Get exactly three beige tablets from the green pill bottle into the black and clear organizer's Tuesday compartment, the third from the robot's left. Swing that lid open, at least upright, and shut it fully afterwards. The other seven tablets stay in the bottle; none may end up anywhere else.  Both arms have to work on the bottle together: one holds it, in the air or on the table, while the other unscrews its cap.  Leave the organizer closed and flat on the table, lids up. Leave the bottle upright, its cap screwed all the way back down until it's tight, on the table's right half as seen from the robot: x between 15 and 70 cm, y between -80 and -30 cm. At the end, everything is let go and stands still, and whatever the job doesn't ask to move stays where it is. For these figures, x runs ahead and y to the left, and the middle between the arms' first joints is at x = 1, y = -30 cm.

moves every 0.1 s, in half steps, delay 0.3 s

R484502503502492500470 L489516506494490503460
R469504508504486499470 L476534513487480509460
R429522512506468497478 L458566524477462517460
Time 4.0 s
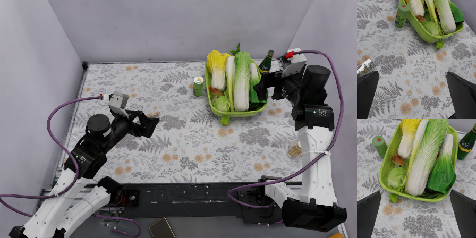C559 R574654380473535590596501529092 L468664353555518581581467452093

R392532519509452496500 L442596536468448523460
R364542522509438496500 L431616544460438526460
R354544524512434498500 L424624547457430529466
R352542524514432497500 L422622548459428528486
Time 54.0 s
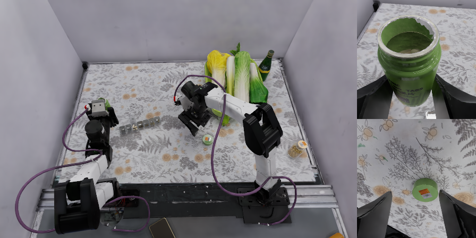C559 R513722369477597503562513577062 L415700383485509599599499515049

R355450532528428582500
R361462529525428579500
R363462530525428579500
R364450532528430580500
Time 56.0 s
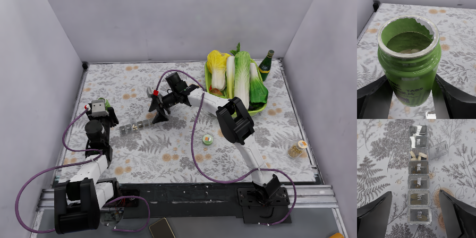C559 R460717384412537471469503595062 L415700383485509599599499515049

R506502499
R504504497
R504504497
hold
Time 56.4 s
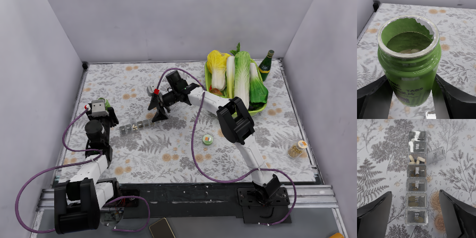C559 R459715385411535470468501595062 L415700383485509599599499515049

hold
hold
hold
hold
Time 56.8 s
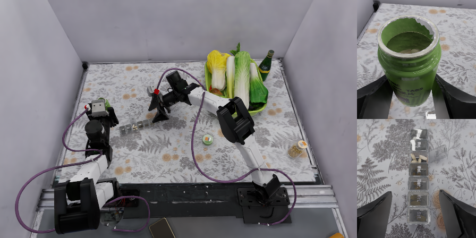C559 R460716384412536469468503595062 L415700383485509599599499515049

R493506503502502502500
R487512505505502503500
R474532503505504503500
R463554499
R462576493
R463594489495502497500
R470598481493502493500
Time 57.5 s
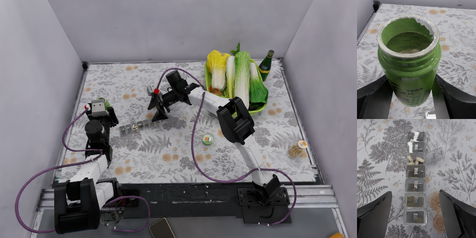C559 R459715386411535471469499595062 L415700383485509599599499515049

R476588482495502493500
R483572485495502495500
R486560489
R488554488
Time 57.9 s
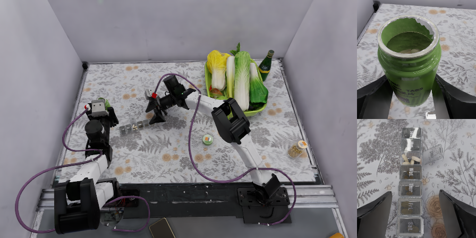C559 R455723386410534472469499595062 L415700383485509599599499515049

R491554483495500495500
R491550483495500493500
R493546483495500493500
R493544483495500493500
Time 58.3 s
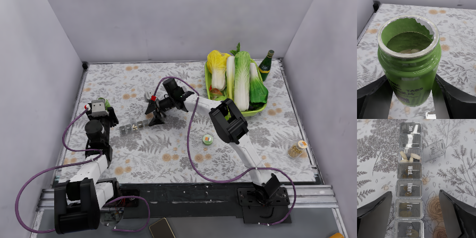C559 R454726386410534472470499595062 L415700383485509599599499515049

R493540483495500495500
R493540485495500495500
R493540483495500495500
R493538485497502494460
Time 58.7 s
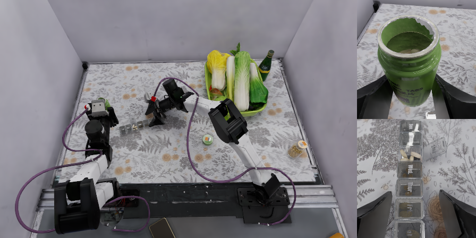C559 R454728386410534472470499595062 L415700383485509599599499515049

R496528489497502494460
R498510498500502498460
R502506502500502498461
R502506502500502498461
R502506502500502498461
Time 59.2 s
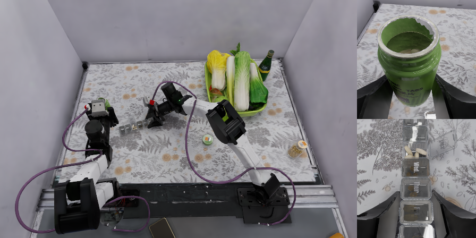C559 R453732384411535471469501595040 L415700383485509599599499515049

R504506501
R504506501
R504506501
R504506499
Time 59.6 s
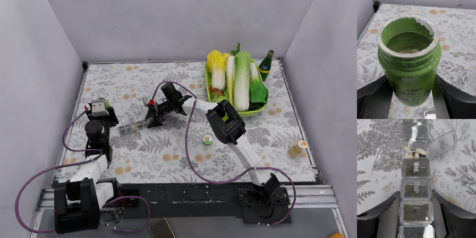C559 R453732384411535471470501595040 L415700383485509599599499515049

R504506499
R504504499
R504504499
R504504499
R504504499
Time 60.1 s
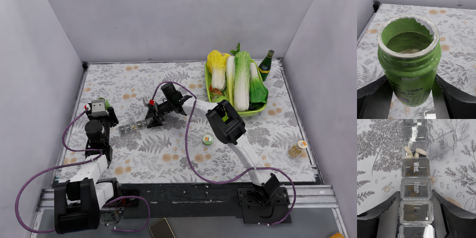C559 R453732384411535471470501595040 L415700383485509599599499515049

R504504499
R504504499
R504504497
R504504497
R506498497495500497490
R507492495495500495490
R507470495493500495490
R505448493493500495490
R506422497495500495490
R502398502500500498490
R511376514509504504490
R517352525519506513490
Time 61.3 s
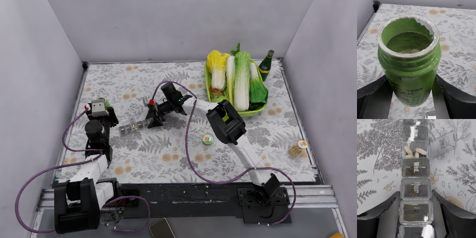C559 R454732383412538471470504595040 L415700383485509599599499515049

R532332541530510519490
R549322552537512523490
R569324564541518525490
R583330570546520526490
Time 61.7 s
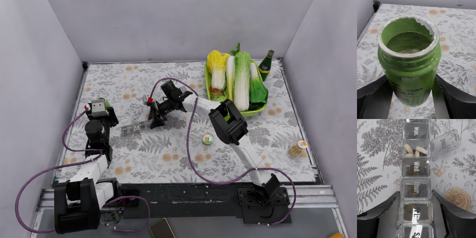C559 R457728382414544472474510596040 L415700383485509599599499515049

R586340567547520523490
R580340566550518525490
R576338567552518525490
R576338565554518524490
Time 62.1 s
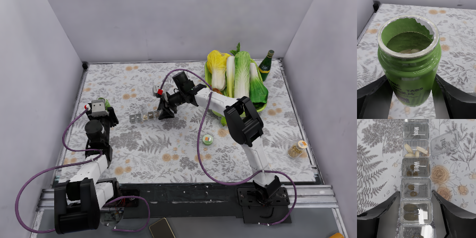C559 R471716388412546485484501599040 L415700383485509599599499515049

R578338564556518524490 L512498500502502500490
R579338562556518524490 L525498501502504500490
R577340563556516524490 L564500506504514499490
R577342561555516522490 L597502508504522499490
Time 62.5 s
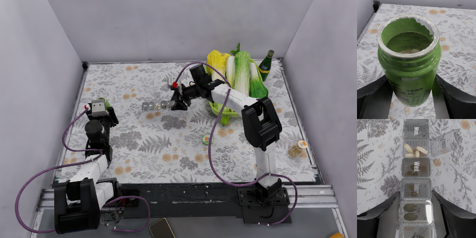C559 R486706395412547502497490599040 L415700383485509599599499515049

R565350553553514520490 L624506509504530499490
R555360544550512519490 L630514508504530499490
R533374534544506518490 L629518506502530498490
R519384527540502517490 L629518506502530498490
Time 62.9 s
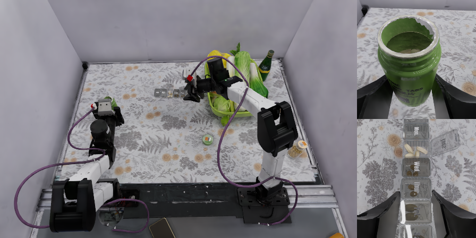C559 R500696402412544518509477597040 L425699384494507600600500506049

R506394521536498516490 L629512506504530497490
R499398516534496516490 L630504508505530495490
R497398515534496516490 L632498509505530495490
R494400513534496516490 L632496509505532495490
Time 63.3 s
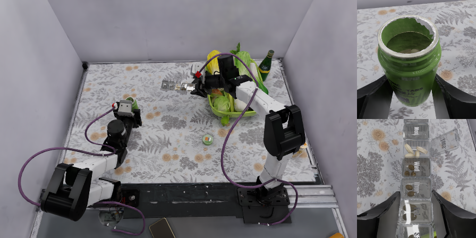C559 R507691405413542527515471594040 L446704385513509599599501487049

R494398513534496516490 L628498510505530495490
R494398513534494516490 L626504510503530495490
R494404513532494516490 L611508515501526496490
R492424514525494514490 L598506522499522496490
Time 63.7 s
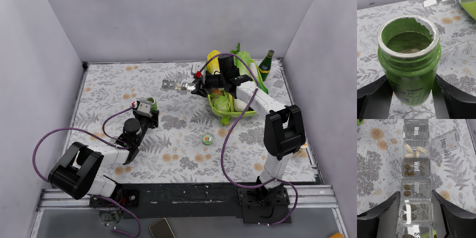C559 R508691405413542527515470594040 L467706387531509595595501469049

R490450512516494511490 L575502532499516496490
R490472510509496506490 L562502539500512498490
R491486506505498503490 L553504541500508498490
R495498505 L546508540498508498490
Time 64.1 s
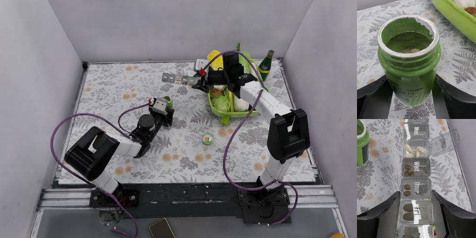C559 R508681406411534531516461591040 L483708391541509591591501458049

R498506502 L539508535498506500490
R498510502 L532508530498506500490
R498512500 L522510520496504501490
R500512500 L516516511494504501490
